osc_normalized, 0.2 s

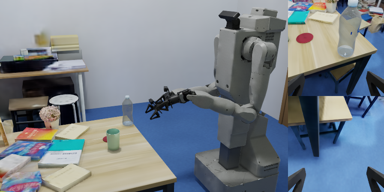R 585 -290 -46, 76 -10 -64, 2 -98 18, 89. L 650 17 163, 88 -34 -34, -35 -94 1, 89. Base. Camera 1383 1654 882, -34 -88 -34, -93 36 0

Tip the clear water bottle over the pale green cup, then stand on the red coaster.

[0.000, 0.000, 0.000, 0.000, 0.000, 0.000, -0.98, 0.000, 0.000, 0.000, 0.000, 0.000, 0.000, -0.98, 0.044, -0.043, 0.000]
